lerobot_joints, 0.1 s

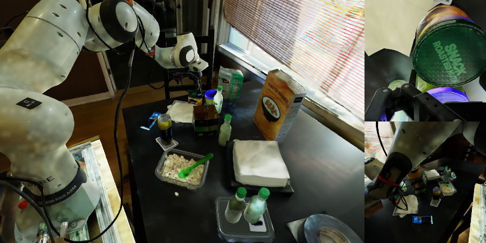R joints 44 62 -23 -73 7 139 64, 705 324 67, 22 -15 -96, 56 83 0, 83. Camera 151 -395 629, 39 65 -65, 85 -52 -1
{"j1.pos": 44.1, "j2.pos": 62.2, "j3.pos": -22.8, "j4.pos": -73.1, "j5.pos": 7.4, "j6.pos": 139.1, "j7.pos": 63.7, "grip.pos": 95}

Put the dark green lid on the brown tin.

{"j1.pos": 44.1, "j2.pos": 62.2, "j3.pos": -22.8, "j4.pos": -73.1, "j5.pos": 7.4, "j6.pos": 139.1, "j7.pos": 63.7, "grip.pos": 80}
